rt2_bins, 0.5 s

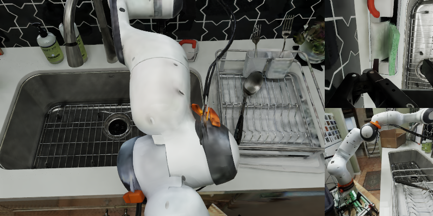R 614 -537 162, 15 -16 -98, -65 73 -22, 68. Camera 138 -32 778, 37 -38 -85, -74 -67 -2

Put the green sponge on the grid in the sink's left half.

0 127 128 127 128 128 128 58
